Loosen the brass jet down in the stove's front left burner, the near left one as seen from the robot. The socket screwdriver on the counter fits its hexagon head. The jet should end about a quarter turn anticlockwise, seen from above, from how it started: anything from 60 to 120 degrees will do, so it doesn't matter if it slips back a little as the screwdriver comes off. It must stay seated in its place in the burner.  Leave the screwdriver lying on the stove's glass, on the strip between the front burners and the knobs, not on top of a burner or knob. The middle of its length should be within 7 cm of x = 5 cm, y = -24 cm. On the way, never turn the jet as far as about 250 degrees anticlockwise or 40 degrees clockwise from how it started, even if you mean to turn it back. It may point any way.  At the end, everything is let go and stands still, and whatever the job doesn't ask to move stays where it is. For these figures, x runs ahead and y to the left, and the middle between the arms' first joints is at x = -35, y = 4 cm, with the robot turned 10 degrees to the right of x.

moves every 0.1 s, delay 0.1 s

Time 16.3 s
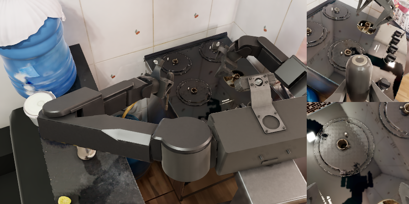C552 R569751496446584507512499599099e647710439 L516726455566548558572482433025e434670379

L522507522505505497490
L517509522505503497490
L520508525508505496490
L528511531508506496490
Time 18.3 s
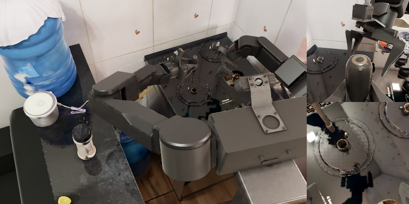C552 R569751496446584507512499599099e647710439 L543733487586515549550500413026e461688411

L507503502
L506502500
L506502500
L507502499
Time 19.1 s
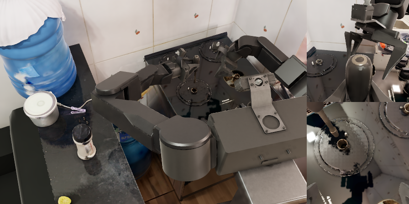C552 R569751496446584507512499599099e647710439 L545734488586514549549501413026e463689412

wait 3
Le503487507
Le508474514
L501502498500502504490e512465519
L500492503e514463519
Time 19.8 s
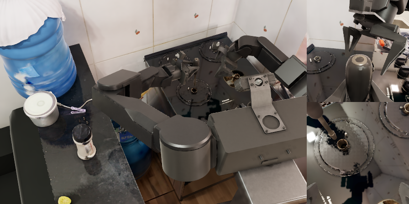C552 R569751496446584507512499599099e647710439 L545736487586514549549500413026e464685415

L500494502e518464519
L500501498e517471516
L497503499
L495498502
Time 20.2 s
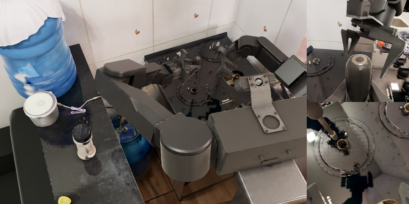C552 R569751496446584507512499599099e647710439 L547735487587515547548501412026e469676420

L494496504
L496497503
hold
hold
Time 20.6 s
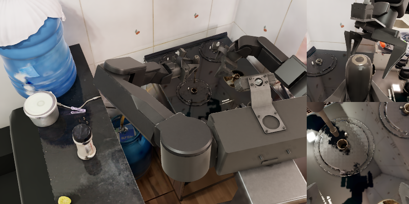C552 R569751496446584507512499599099e647710439 L545734488586514548549501413026e469674421

hold
L499498501
hold
hold
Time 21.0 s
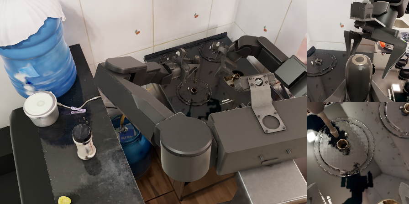C552 R569751496446584507512499599099e647710439 L546734488586514548549501413026e470673421

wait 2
L500509500
L500516500
L500522499499500500490e501523497
L499524498e499525495
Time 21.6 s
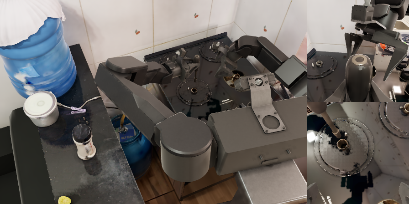C552 R569751496446584507512499599099e647710439 L546735488587513548548502412026e471674422

L497518500497497498490
L494512502
L496510502
L497511502
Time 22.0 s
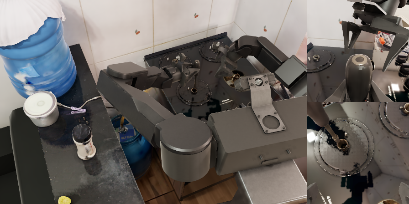C552 R569751496446584507512499599099e647710439 L546740488586514548549500413026e471680421

L499514500
L500516498e501516497
L500514498e500516496
L498510500
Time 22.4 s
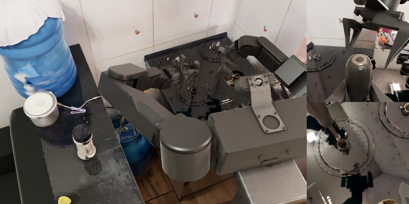C552 R569751496446584507512499599099e647710439 L546742488587514548548501412026e471681421

L497507500
L498505500
L498506499
L498506499
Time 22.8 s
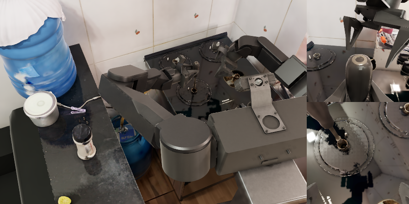C552 R569751496446584507512499599099e647710439 L546743488586513549549500413026e471683420

L498506499
L499504499
hold
hold
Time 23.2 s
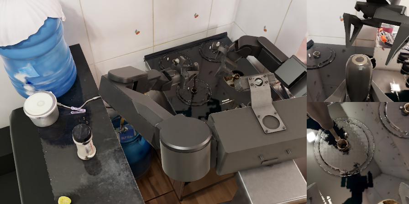C552 R569751496446584507512499599099e647710439 L546745488586514549549500413026e471684420

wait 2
L500503501
L501505501
L502505501
L504504500
L505503499
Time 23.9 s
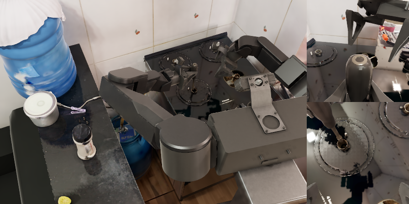C552 R569751496446584507512499599099e647710439 L545746488586514550550500413026e472685420

L504504499
L503504499
L504505499
L504505499
